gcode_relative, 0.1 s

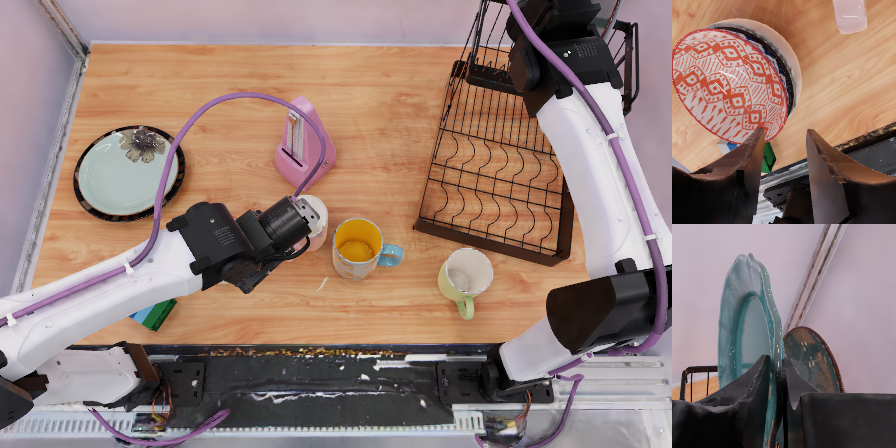R 506 -331 447, 88 -48 6, -47 -84 26, 7. L 180 129 129, 37 4 -93, -67 -68 -29, 31. Camera -28 -12 819, 37 -2 -93, -1 -100 2

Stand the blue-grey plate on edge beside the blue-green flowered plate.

T1 G91 G1 X-2.3 Y0.4 Z-3.7 A-0.5 B0.1 C-1.2 S0.0
T2 G91 G1 X1.4 Y1.5 Z-5.4 A0.0 B0.0 C0.0 S30.4
